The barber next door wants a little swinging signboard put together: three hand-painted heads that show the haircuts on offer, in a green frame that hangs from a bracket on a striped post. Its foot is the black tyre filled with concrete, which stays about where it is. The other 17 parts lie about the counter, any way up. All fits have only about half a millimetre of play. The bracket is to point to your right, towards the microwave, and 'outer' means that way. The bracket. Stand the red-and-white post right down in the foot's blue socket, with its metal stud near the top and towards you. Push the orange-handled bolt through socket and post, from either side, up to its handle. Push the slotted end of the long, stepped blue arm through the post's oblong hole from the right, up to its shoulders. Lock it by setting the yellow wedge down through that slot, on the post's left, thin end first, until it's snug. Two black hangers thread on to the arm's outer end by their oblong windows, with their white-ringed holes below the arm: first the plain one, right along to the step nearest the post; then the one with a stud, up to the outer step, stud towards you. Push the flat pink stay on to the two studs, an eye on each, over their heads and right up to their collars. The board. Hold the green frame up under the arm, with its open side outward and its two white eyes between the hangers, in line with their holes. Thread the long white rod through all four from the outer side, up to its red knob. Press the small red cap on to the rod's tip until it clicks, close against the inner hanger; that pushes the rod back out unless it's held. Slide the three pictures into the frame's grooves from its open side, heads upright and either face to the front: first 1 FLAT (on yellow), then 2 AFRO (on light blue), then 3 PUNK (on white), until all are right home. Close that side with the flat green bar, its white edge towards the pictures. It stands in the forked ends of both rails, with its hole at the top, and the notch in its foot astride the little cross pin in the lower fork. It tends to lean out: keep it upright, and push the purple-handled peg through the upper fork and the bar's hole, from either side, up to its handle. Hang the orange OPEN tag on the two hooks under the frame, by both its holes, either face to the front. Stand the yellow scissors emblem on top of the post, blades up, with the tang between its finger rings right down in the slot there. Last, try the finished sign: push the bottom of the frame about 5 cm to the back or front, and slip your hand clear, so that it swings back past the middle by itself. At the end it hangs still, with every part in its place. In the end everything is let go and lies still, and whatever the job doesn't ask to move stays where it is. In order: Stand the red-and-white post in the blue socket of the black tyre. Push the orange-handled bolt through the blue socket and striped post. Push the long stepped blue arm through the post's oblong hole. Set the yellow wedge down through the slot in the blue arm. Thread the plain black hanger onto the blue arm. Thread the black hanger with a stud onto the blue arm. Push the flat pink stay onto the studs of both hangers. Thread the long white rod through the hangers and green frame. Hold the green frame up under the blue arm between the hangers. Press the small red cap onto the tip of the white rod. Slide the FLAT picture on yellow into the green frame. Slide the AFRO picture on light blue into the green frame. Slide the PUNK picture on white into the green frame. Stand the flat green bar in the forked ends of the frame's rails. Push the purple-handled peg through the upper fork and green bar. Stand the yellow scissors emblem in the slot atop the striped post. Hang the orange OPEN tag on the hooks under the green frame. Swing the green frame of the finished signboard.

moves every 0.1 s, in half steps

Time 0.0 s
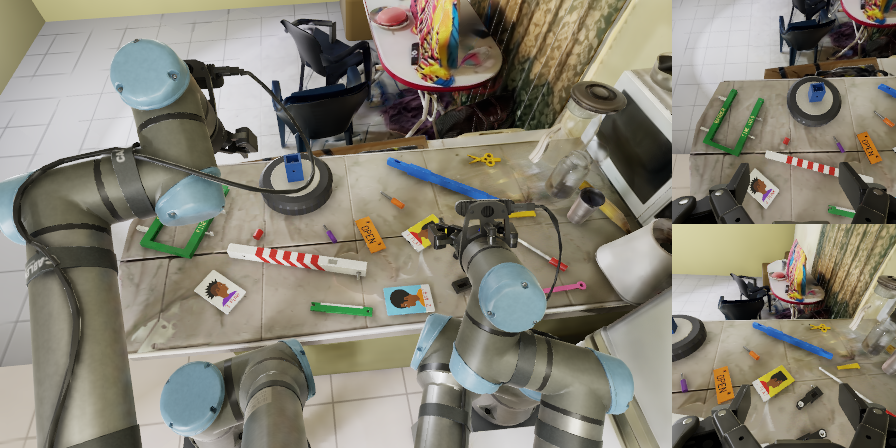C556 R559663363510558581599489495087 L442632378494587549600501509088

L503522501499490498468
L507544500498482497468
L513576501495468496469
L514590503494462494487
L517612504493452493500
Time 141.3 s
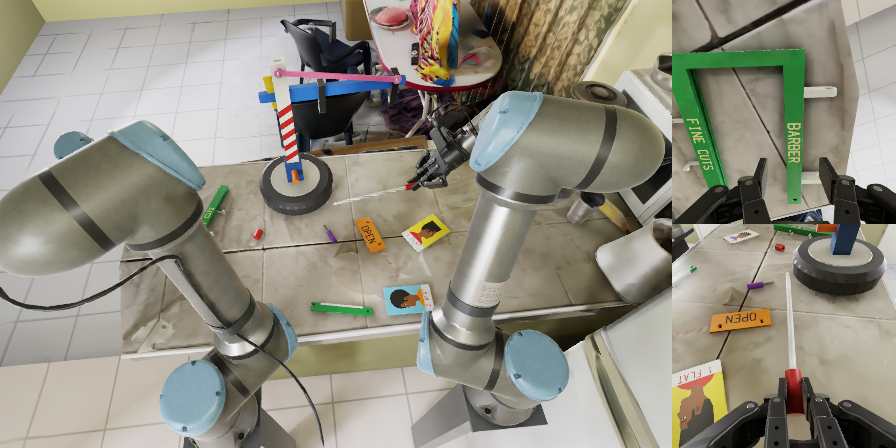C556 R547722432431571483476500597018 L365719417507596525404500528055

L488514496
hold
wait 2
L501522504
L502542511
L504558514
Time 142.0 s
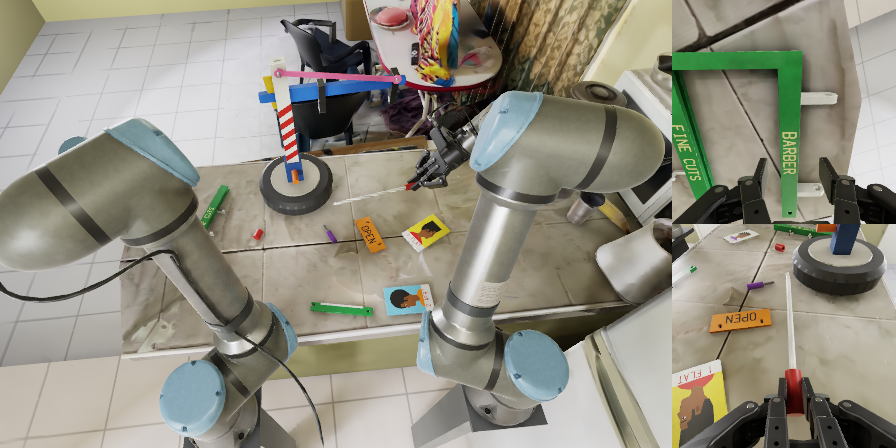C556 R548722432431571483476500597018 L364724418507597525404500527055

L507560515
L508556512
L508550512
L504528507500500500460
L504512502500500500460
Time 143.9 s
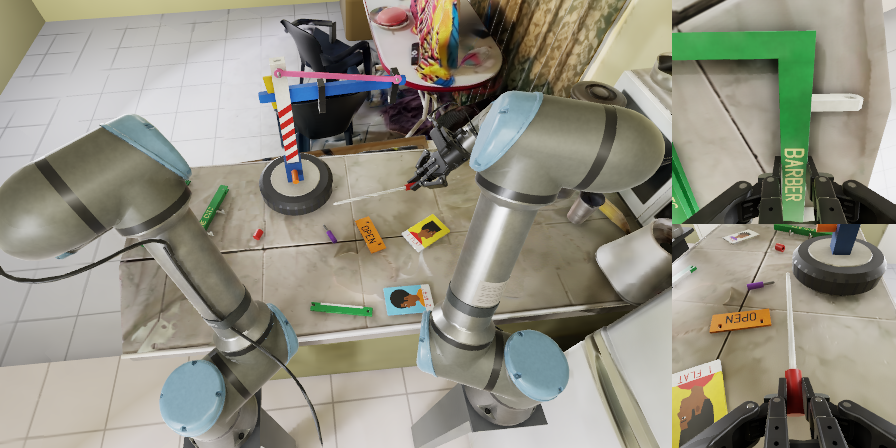C556 R548722432431571483476500597018 L365734420507597525404500526025

R532470505 L500454500
R555448515500502500490 L504430499501502502490
R564436518 L509422499502504503490
R580420527500504500490 L531426492507510510490
R583412529 L548432486508516516490
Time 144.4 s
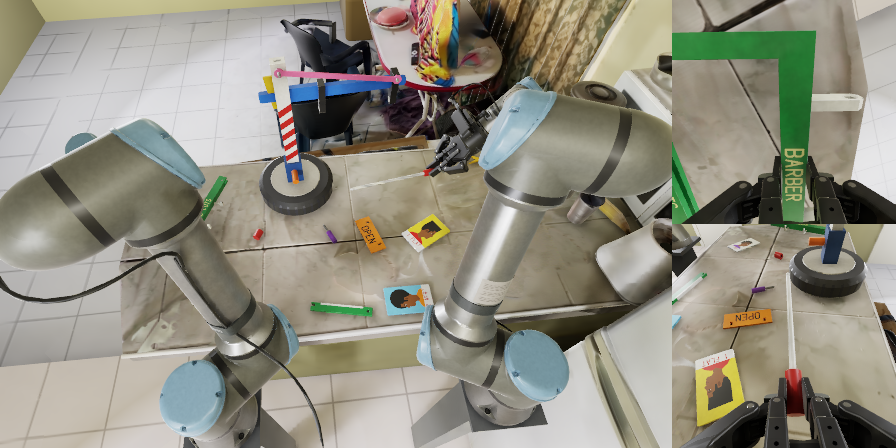C556 R561708436431571484478500597018 L368720419505596526405497530025

R586406537499504503490 L578432478512524523490
R583406539 L594426472514530529490
R579406544 L610420471518532531490
R575408546498502501490 L612420475519534533490
R572406551 L618420480521534532490
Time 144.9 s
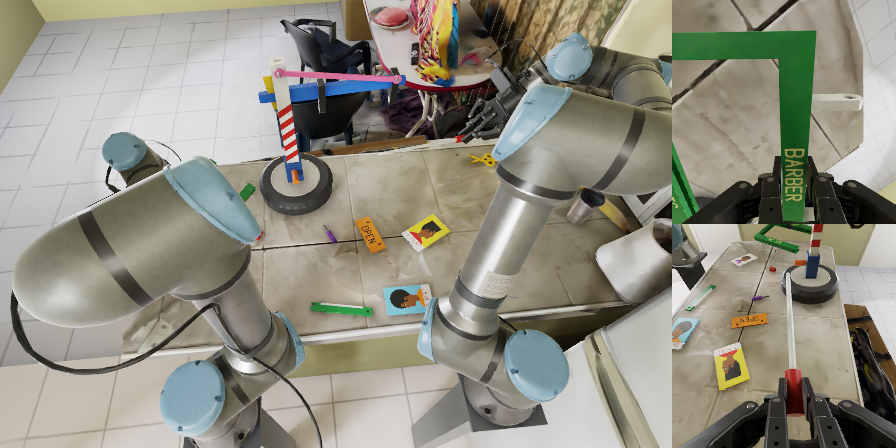C556 R580686446430570485480500598018 L391704413491592539418471549025

R570408552498504501490 L619424482522534534490
R562414555 L624428486525532534490
R557420554498504501490 L627430489525532534490
R540438548 L628434495526534533490
R531450540 L630436499528534532490
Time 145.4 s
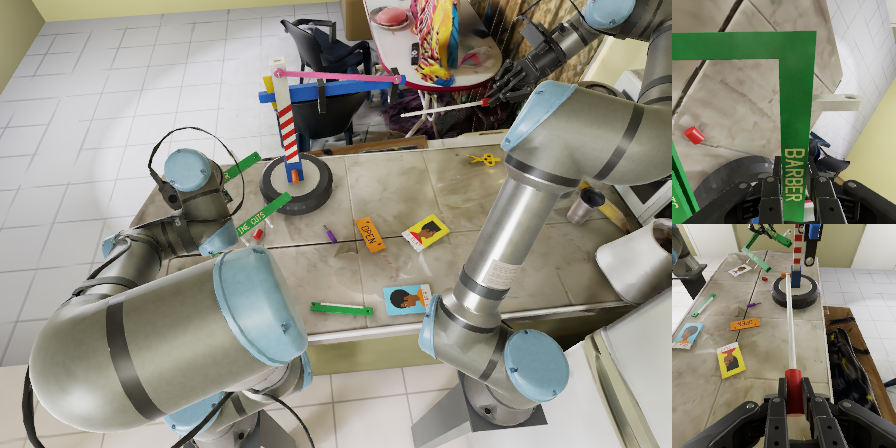C556 R593666458429569487482500598018 L420688410481578559444442559025

R511472538 L632444505531532530490
R500484540 L635446510533530529490
R487498542 L635452517534530526490
R481502541 L637458520534530526490
R486504526 L637466528535528525490
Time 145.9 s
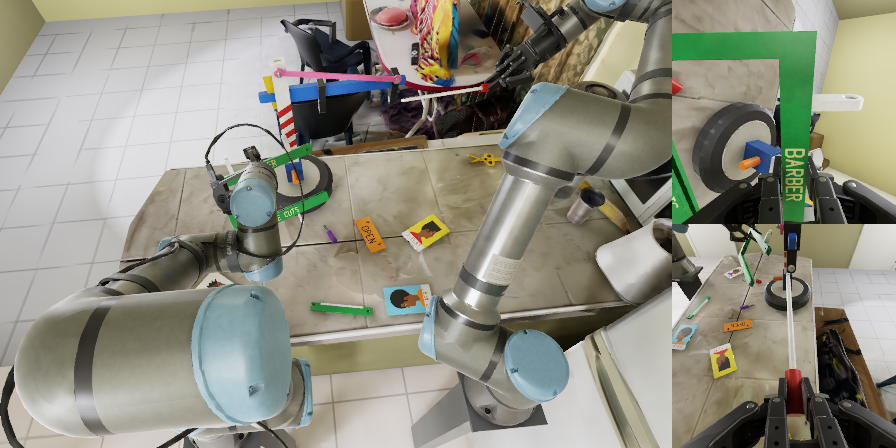C556 R593663466429569487482500598018 L448677413483558580471420552025

R493504512 L639472531537526524490
R498504501 L639478541536526519490
R498504501 L638480547537526517490
R498504501 L635488553538524514490
R498504501 L634492556539522513490
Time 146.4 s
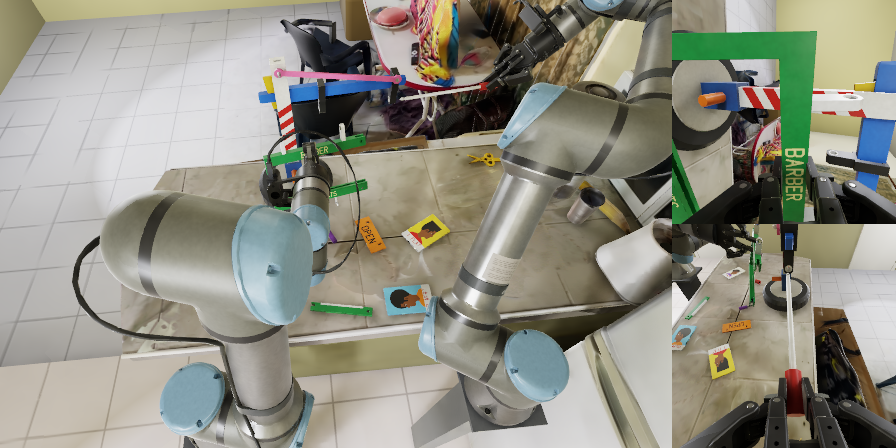C556 R592663467429569487482501598018 L482672423495527596494404526025

R498504501 L629500559537518509490
L622504559535518506490
L599508553528514503490
L579508544523512502490
L550502544516506502490
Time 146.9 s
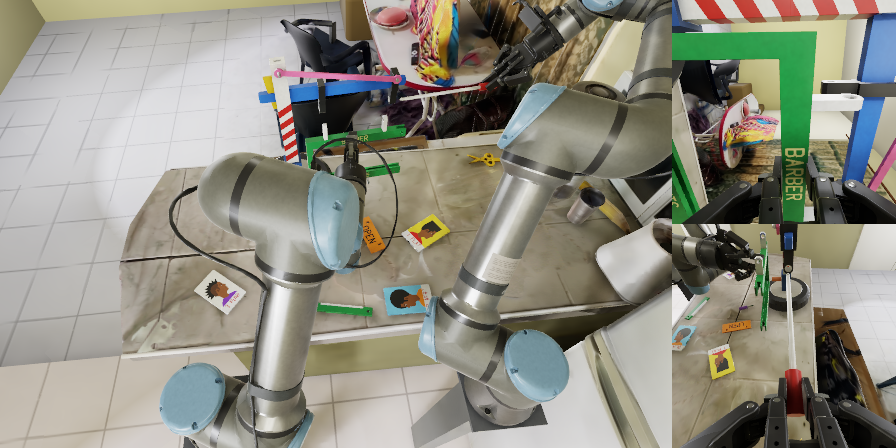C556 R592663467429569486482501598018 L506673435506503600500400503025

L532500546510504501490
L509494547
L499494546
L494496530
L497500514
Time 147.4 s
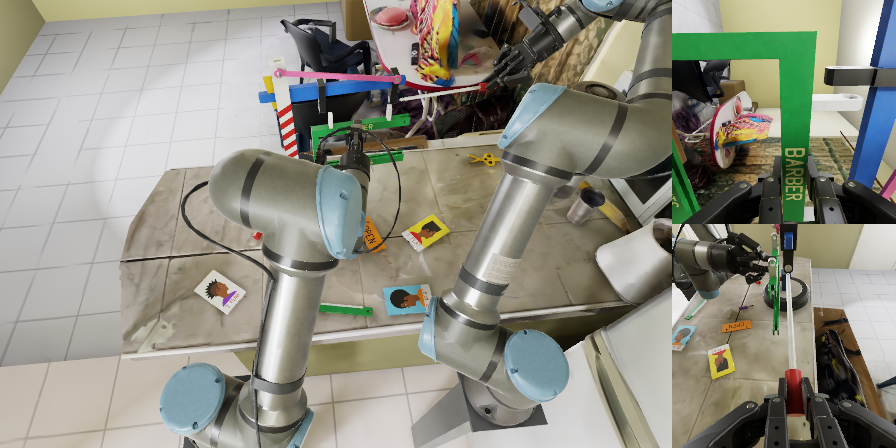C556 R592663467429569486482501598018 L508672444507500600500400500025

hold
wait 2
L499500513
L496500524
L495500532
L495500532
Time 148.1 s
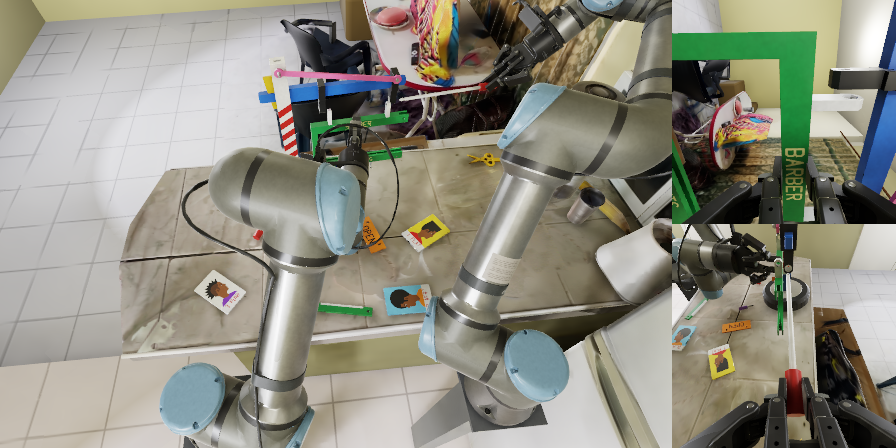C556 R592663467429569486482501598018 L507672448507500600500400500025

L495500532
L495500532
L496500519
L498500508
hold
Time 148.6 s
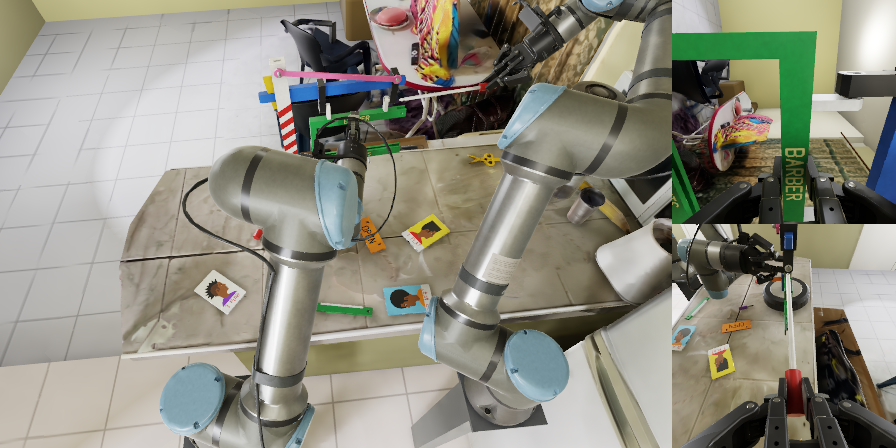C556 R592663467429569486482501598018 L506672452507500600500400500025

hold
R493500497499502503490
R486500497501502504490
R488498496
R494494499
R499494498
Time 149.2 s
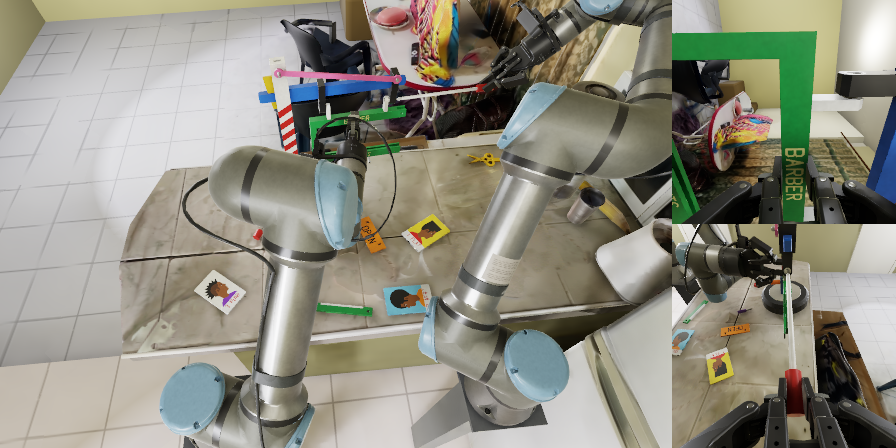C556 R590664467427568487483501599018 L506672453507500600500400500025

R500494500
R500494500
R500494500
R499496498
hold
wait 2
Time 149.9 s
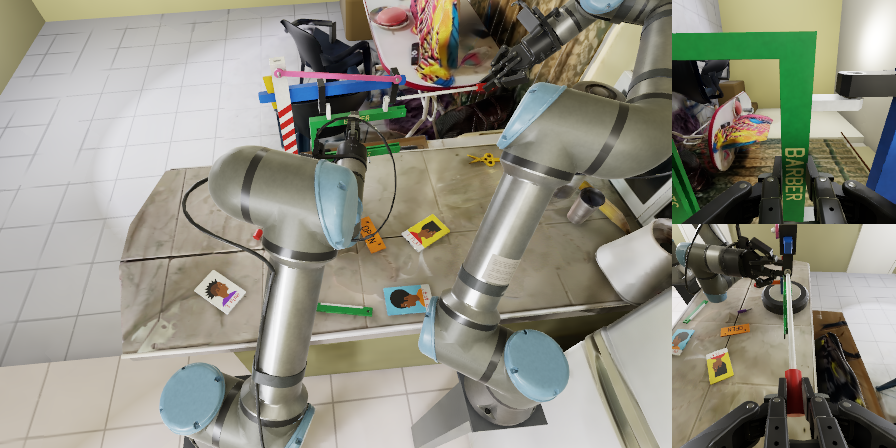C556 R590664467428568487483500598018 L506672453507500600500400500025

hold
R494500499
R489500498
R489498498
R489498498
R490500499
R489500498
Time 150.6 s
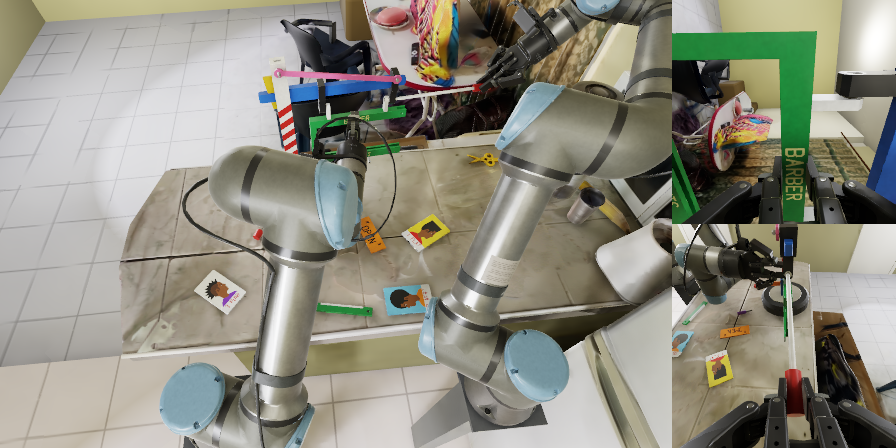C556 R588663467428568487483500598018 L506672453507500600500400500025

R490500499
R492498498
R490500499
R492500498
R492500498
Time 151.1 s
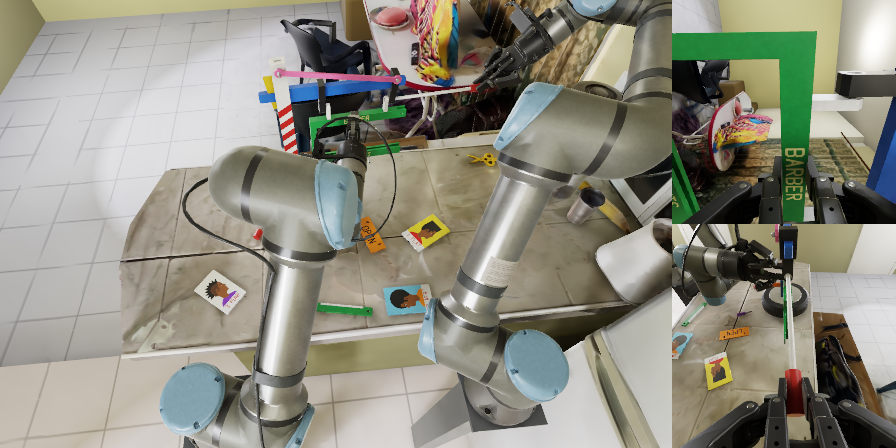C556 R585663466428568487483500598018 L506672453507500600500400500025

R494500499
R494500499
R494500499
R494500499
R494500499
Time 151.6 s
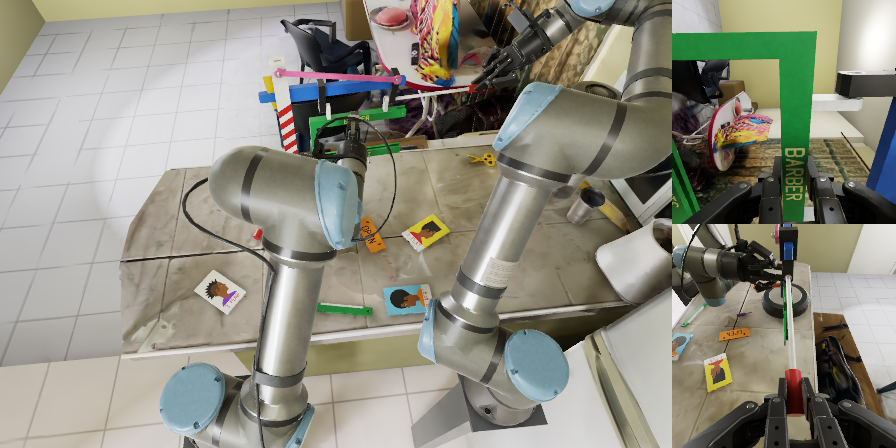C556 R584663466428568487483500598018 L506672453507500600500400500025

R496500501
R494498499
R494498499
R494500499
R496500501
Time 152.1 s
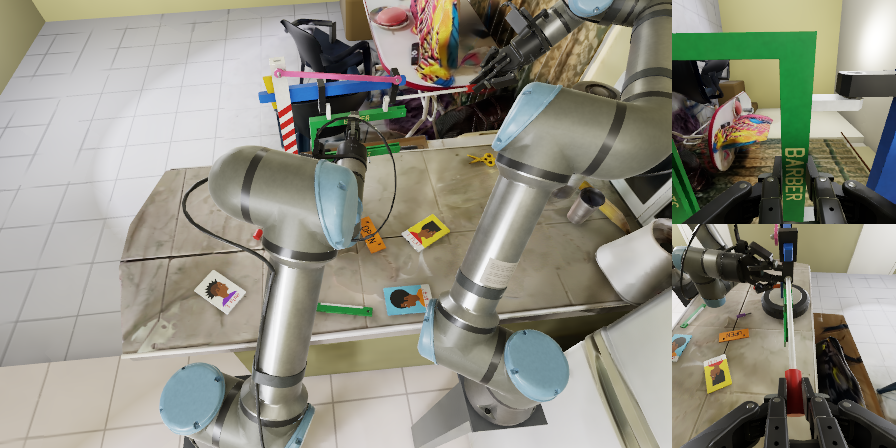C556 R583663466428568487483500598018 L506672453507500600500400500025

R494500499
hold
hold
hold
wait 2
R482500498
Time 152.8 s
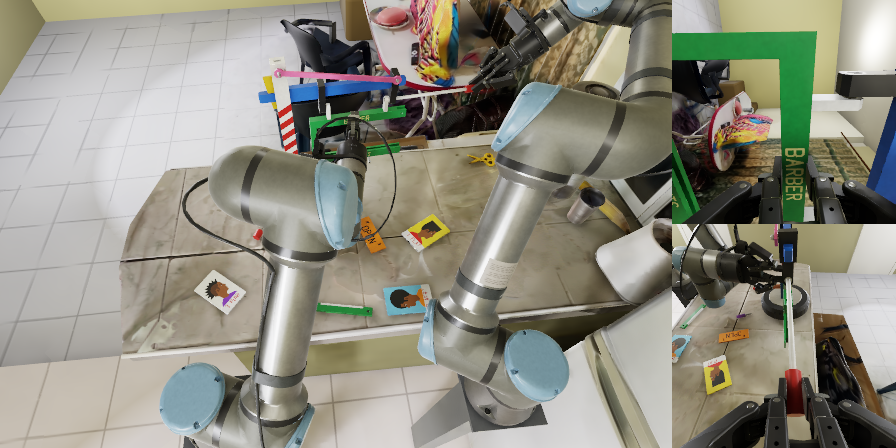C556 R582663466428568487483500599018 L506672453507500600500400500025

R465500494
R449500491
R447500492
R444500491
R446498490
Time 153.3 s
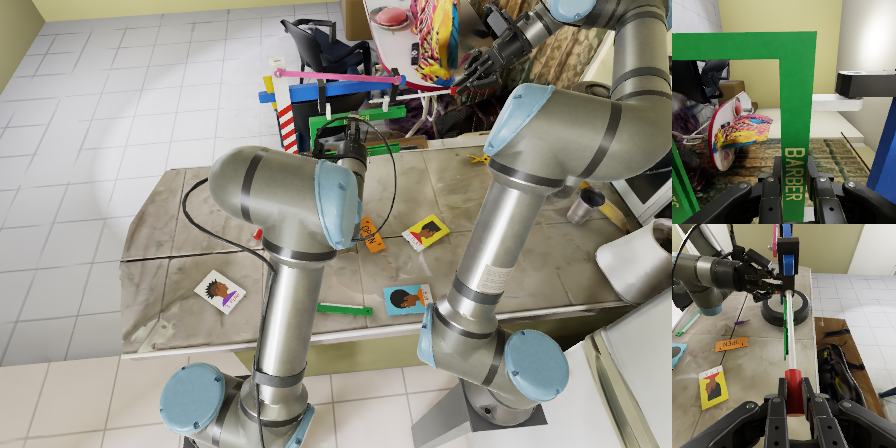C556 R571663464428568487483500598018 L506672453507500600500400500025

R446498490
R446500490
R444500491
R446500490
R446500490
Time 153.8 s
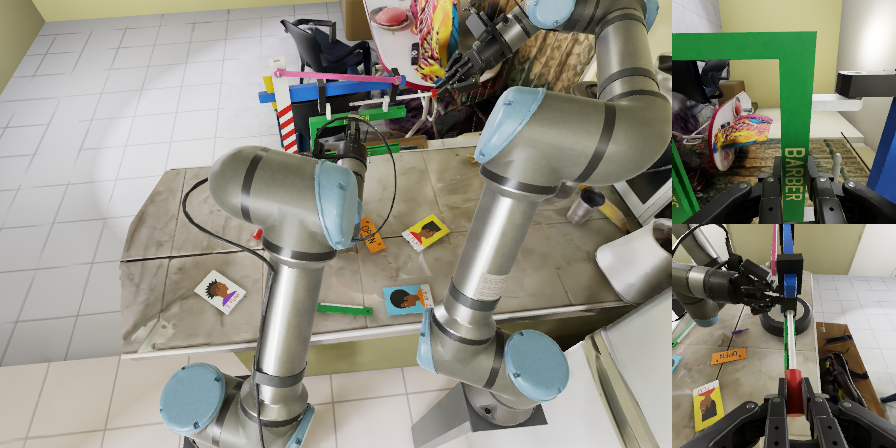C556 R560663462428568487483500598018 L506672453507500600500400500025

R446500490
R449500491
R454500492
R473500496
R489500498
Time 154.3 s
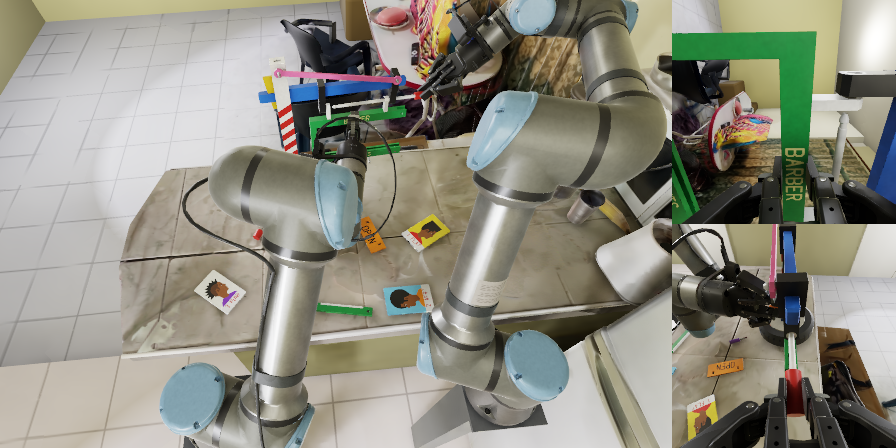C556 R549663459428568487483500598018 L506672453507500600500400500025

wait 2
R494498499
R491498497
R489498498
R491498497
R489498498
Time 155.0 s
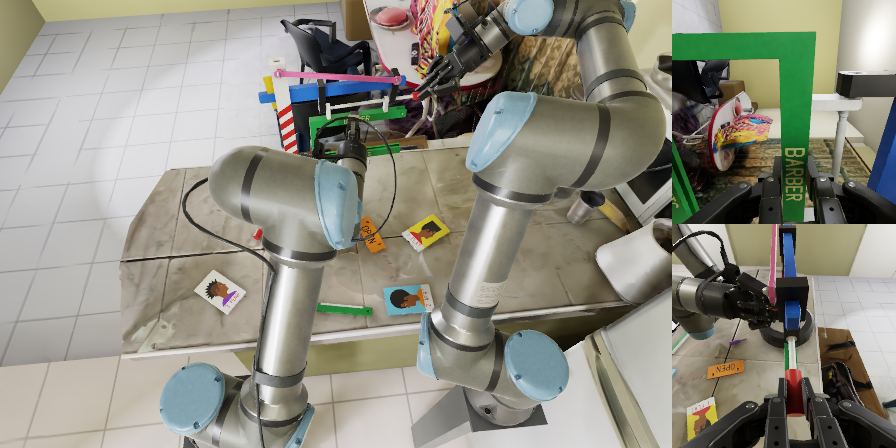C556 R547663459428568487483500599018 L506672453507500600500400500025

R489500498
R487500499
R489500498
R490500499
R492500498
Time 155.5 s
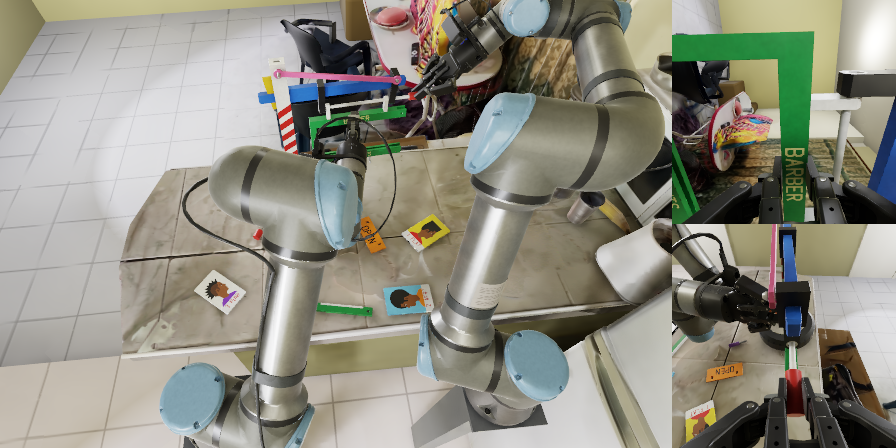C556 R545663459428568487483500599018 L506672453507500600500400500025

R492500498
R493500497
R494500499
R494500499
R493500500
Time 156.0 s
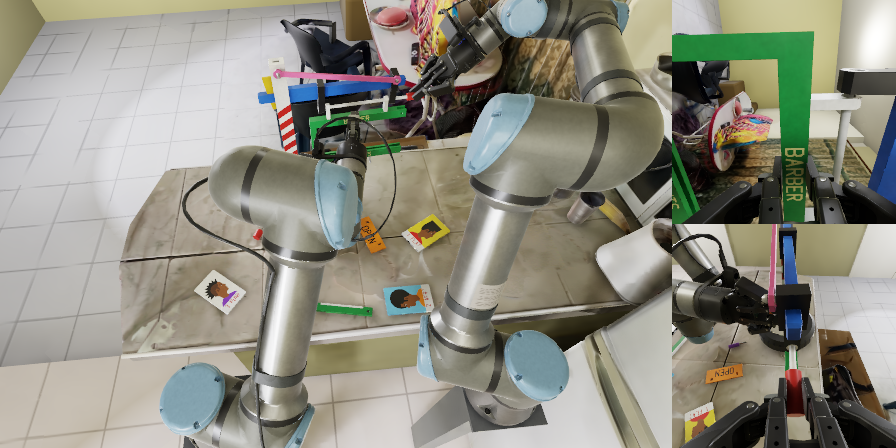C556 R543663458428568487483500599018 L506672453507500600500400500025

R493500500
R493500500
R494500499
R494498499
R492498498
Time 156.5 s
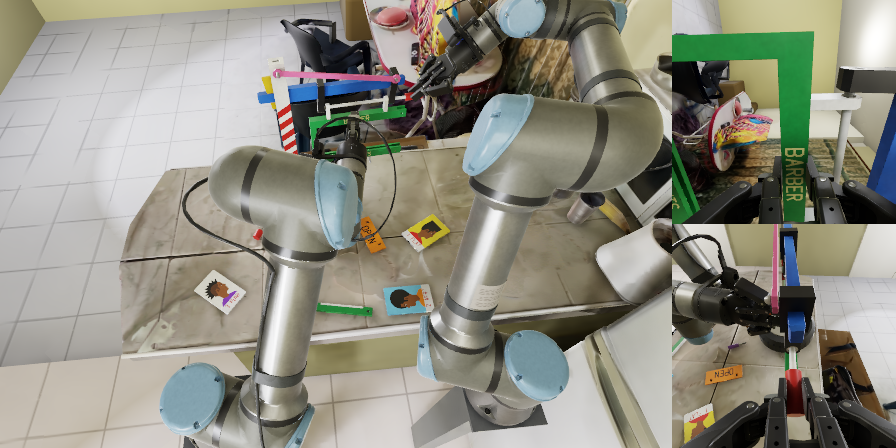C556 R543663458428568487483500599018 L506672453507500600500400500025

R492500498
R490500499
R492500498
R493498497
R494498499
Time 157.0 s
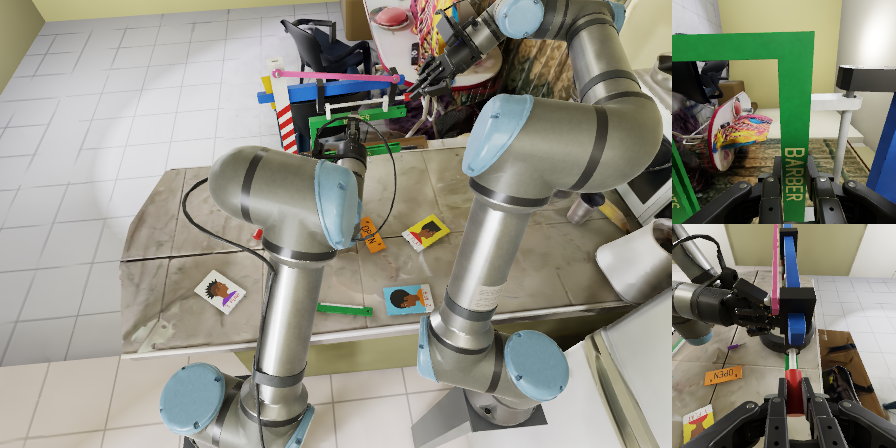C556 R542663458428568487483500599018 L506672453507500600500400500025

R494498499
R494500499
R494500499
R496500498
R496500498
R496500498
R497500499
hold
R497500499
R497500499
R497500499
R492500498
R487500499
R483500496
R486498497
R489498498
R489500498
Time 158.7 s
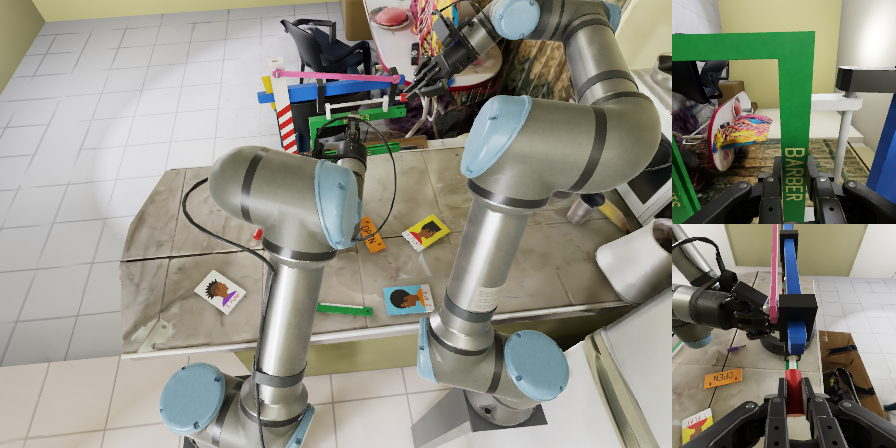C556 R539663458428568487483500599018 L506672453507500600500400500025

R490500499
R489500498
R490498499
R490498499
R492498498
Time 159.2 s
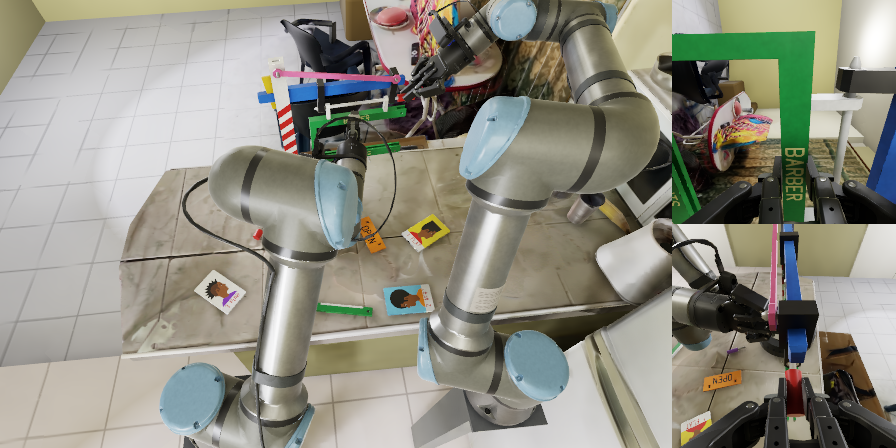C556 R538663457428568487483500599018 L506672453507500600500400500025

R493500500
R493500500
R493500500
R493500500
R492500498
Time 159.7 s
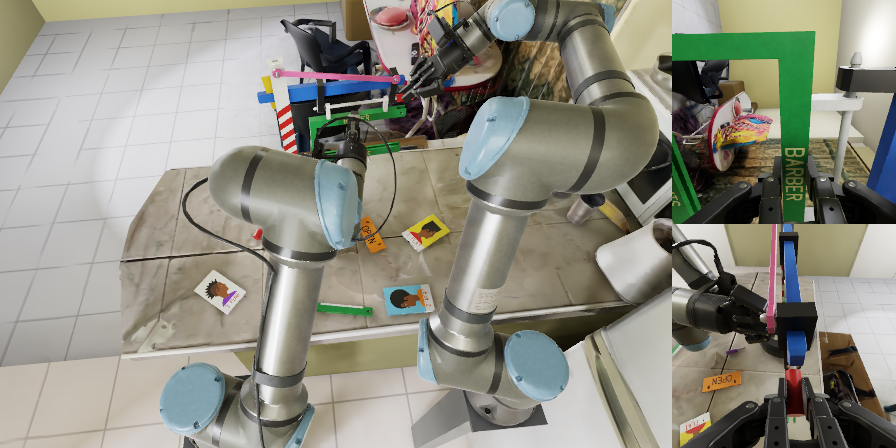C556 R537663457428568487483500599018 L506672453507500600500400500025

R492498498
R492498498
R492498498
R492498498
R493500500
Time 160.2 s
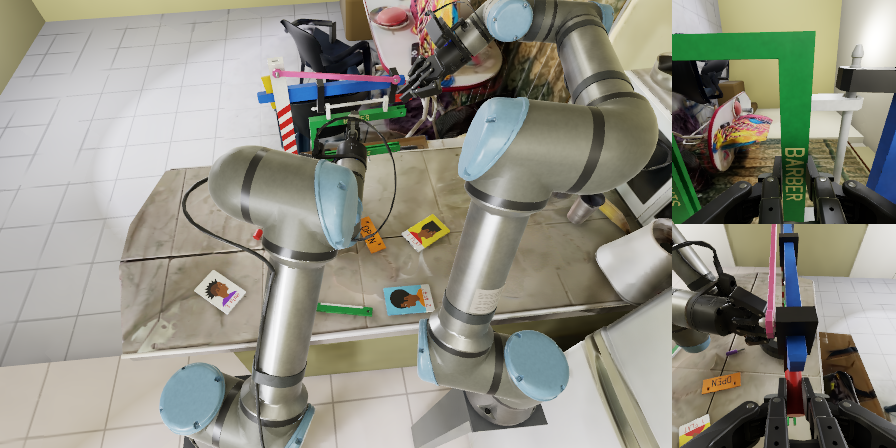C556 R536663457428568487483500599018 L506672453507500600500400500025

R496500501
hold
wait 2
L500500500500500500520
L500500500500500500520
L500500500500500500520
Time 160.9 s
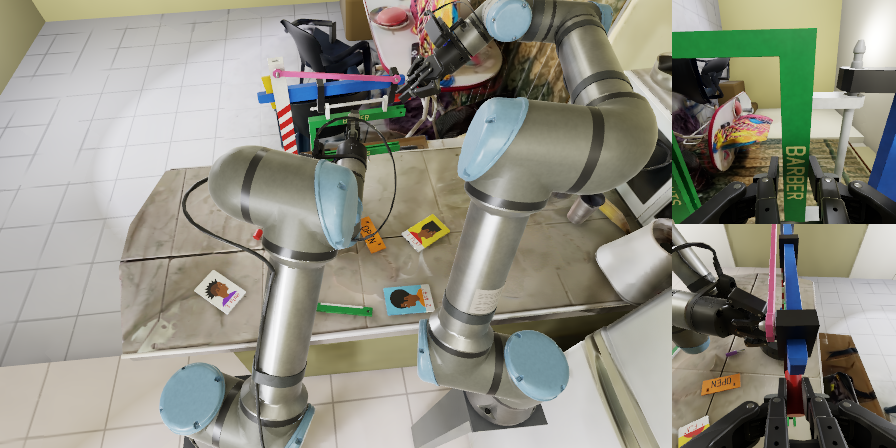C556 R535663457428568487483500599018 L506672453507500600500400500033

L500500500500500500512
hold
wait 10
L499500479
L497500459
L494498432
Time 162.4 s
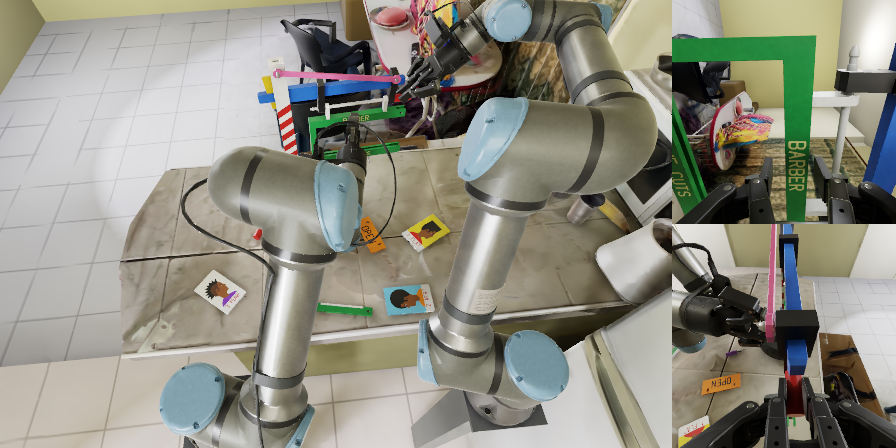C556 R535663457428568487483500598018 L506673448507501600500400501045

L491496420
L483502423495498496505
L476508434490494492505
L458520451480488484505
L446532457474482479500
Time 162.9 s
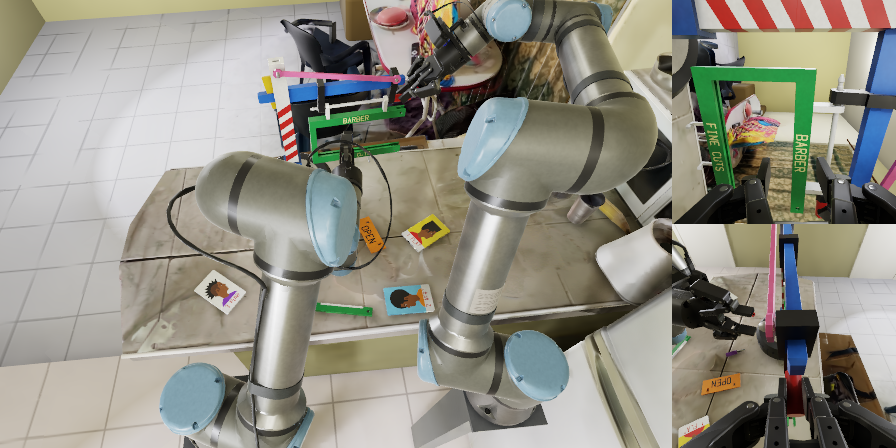C556 R535663457428568487483500598018 L500676433503509600494401509050

L425546458463476469500
L416554455458472465500
L405558450453470461500
L404560448453470461500
L401562447452470459500
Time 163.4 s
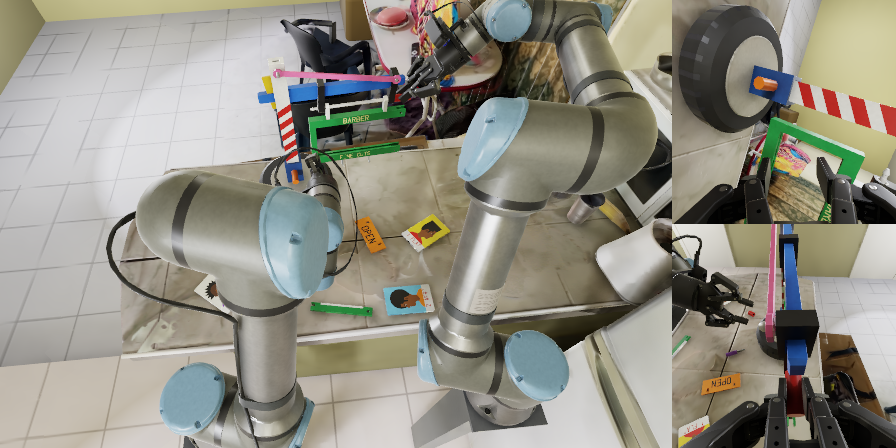C556 R535663457428568487483500598018 L481689422489544589462415537050

L403562446452470459500
L403562446452470459500
L405560445452470459500
L405562445452470459500
L405562445452470459500
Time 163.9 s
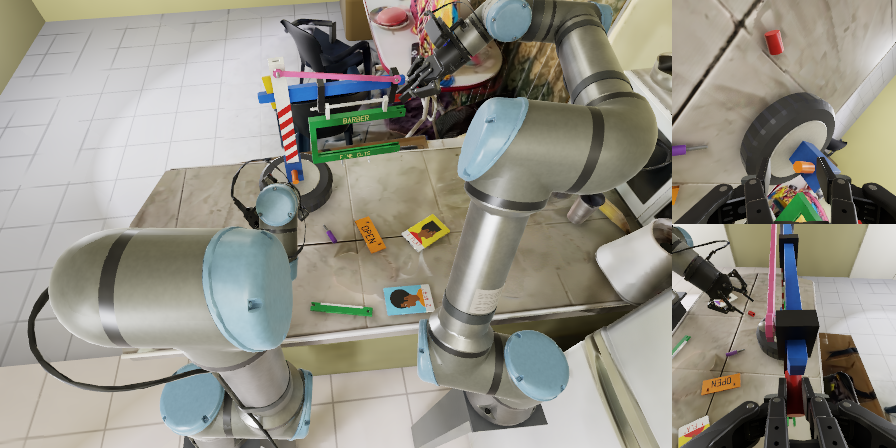C556 R535663457428568487483500598018 L461703411490575566432447550050

L406562447453470461500
L407560446452470462500
L416554452455472465500
L425546458460474468500
L442534469472480475500
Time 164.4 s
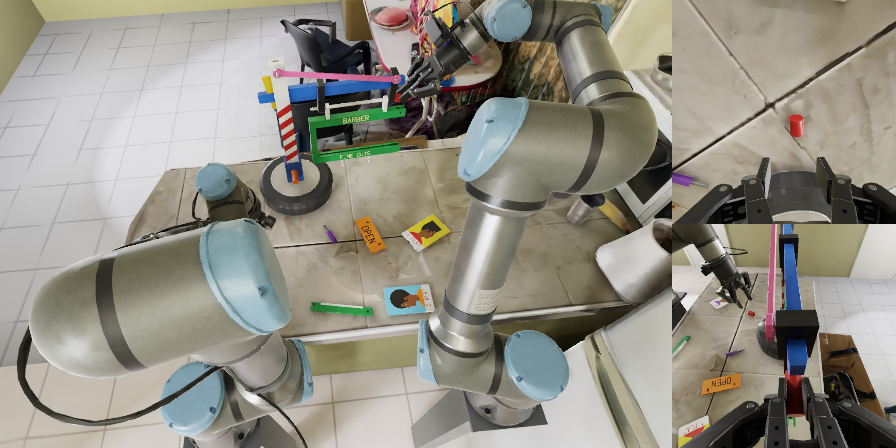C556 R535663457428568487483500598018 L440717398505595531410491543050

L452528474478486481500
L474514486489494490500
L490506495495498496500
hold
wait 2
L502520506
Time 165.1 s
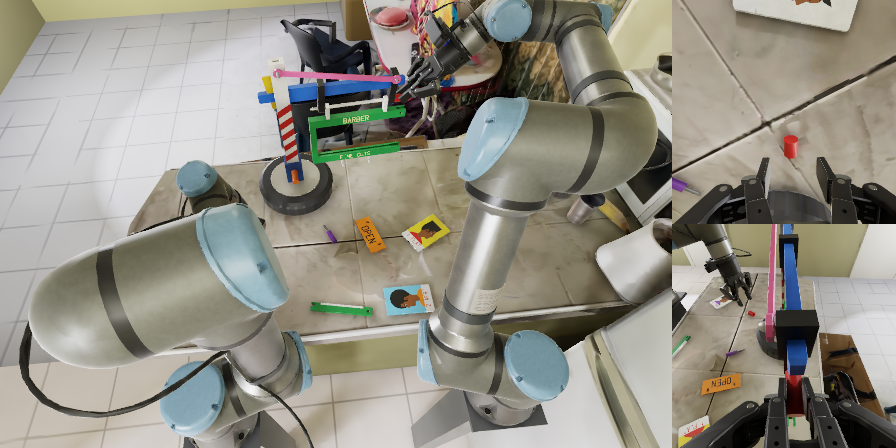C556 R535663457428568487483500598018 L436720396510596524408500539050

L503540512500498500500
L506558513
L506560513
L507556510
L505548508
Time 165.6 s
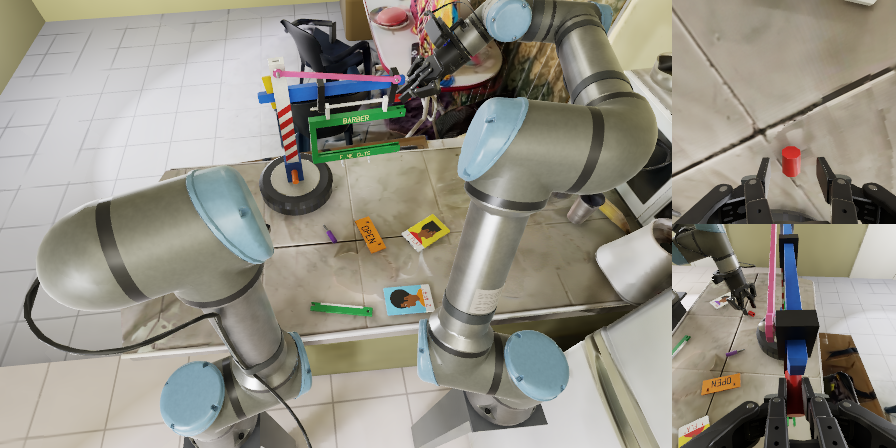C556 R535663457428568487483500598018 L437732399510596525408500539050

L504528502500500500460
L501512502500500500460
L500502500500500500460
L500502500498500501468
L500502500498500501480
